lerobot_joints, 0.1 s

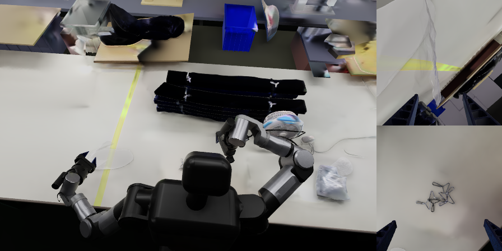R joints -88 -68 50 -119 -98 92 50, 340 -126 317, 17 8 -98, -89 -41 -19, 102. L joints 11 40 44 -73 91 50 21, 333 642 130, 83 12 -55, 34 68 65, 53. Camera -188 20 1343, 55 3 -84, 8 -100 1
{"right_j1.pos": -87.8, "right_j2.pos": -67.8, "right_j3.pos": 49.7, "right_j4.pos": -119.2, "right_j5.pos": -97.6, "right_j6.pos": 92.4, "right_j7.pos": 49.8, "right_grip.pos": 99, "left_j1.pos": 11.2, "left_j2.pos": 40.3, "left_j3.pos": 44.4, "left_j4.pos": -72.8, "left_j5.pos": 90.9, "left_j6.pos": 50.3, "left_j7.pos": 20.8, "left_grip.pos": 51}

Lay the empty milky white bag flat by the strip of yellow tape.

{"right_j1.pos": -87.8, "right_j2.pos": -67.8, "right_j3.pos": 49.7, "right_j4.pos": -119.2, "right_j5.pos": -97.6, "right_j6.pos": 92.4, "right_j7.pos": 49.8, "right_grip.pos": 100, "left_j1.pos": 14.4, "left_j2.pos": 51.0, "left_j3.pos": 41.0, "left_j4.pos": -77.8, "left_j5.pos": 85.7, "left_j6.pos": 57.0, "left_j7.pos": 11.2, "left_grip.pos": 65}
